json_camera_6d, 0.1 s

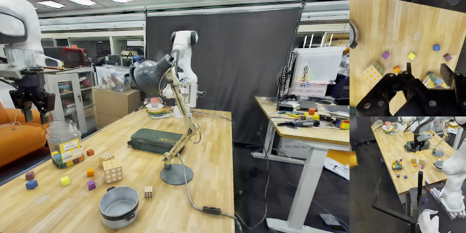R -457 11 570, -7 96 28, -99 -11 13, 53. Camera 498, 1 -95 -31
{"arm": {"position": [-0.457, 0.011, 0.570], "rotation": [-0.154, 0.266, -0.952, -0.986, -0.109, 0.129], "gripper": 0.053}}

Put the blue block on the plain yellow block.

{"arm": {"position": [-0.508, 0.075, 0.610], "rotation": [-0.145, 0.282, -0.948, -0.988, -0.097, 0.122], "gripper": 0.054}}
